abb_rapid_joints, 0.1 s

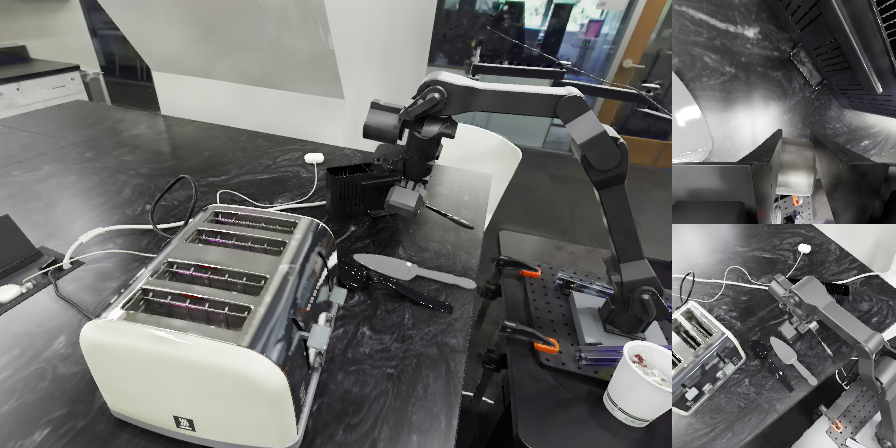R joints 2 123 121 -83 23 4, 431 -51 104, 9 -38 -92, -8 -92 38, 23. Camera 361 618 468, 27 -79 -55, -94 -34 3
MoveAbsJ [2.0,123.1,121.3,-83.4,22.7,4.3], vmax, fine, tool0;
g_MoveTo 22.9;

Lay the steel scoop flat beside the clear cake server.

MoveAbsJ [6.4,122.6,111.2,-76.1,23.4,3.3], vmax, fine, tool0;
g_MoveTo 18.7;
